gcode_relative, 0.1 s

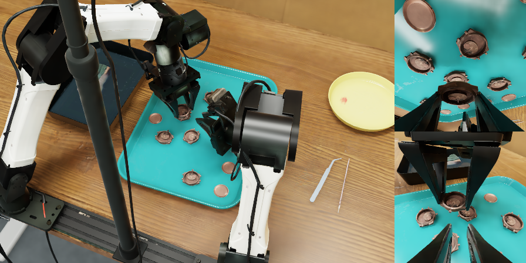R 323 -46 69, 30 90 -32, 95 -31 4, 14. L 332 9 71, -13 -26 -96, 86 -51 2, 37. Camera -343 -303 999, 55 22 -81, 38 -93 0

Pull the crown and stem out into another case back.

T1 G91 G1 X0.2 Y1.6 Z-1.2 A0.2 B0.4 C0.1 S13.6
T2 G91 G1 X-0.2 Y-0.1 Z0.6 A0.1 B0.2 C1.4 S25.5
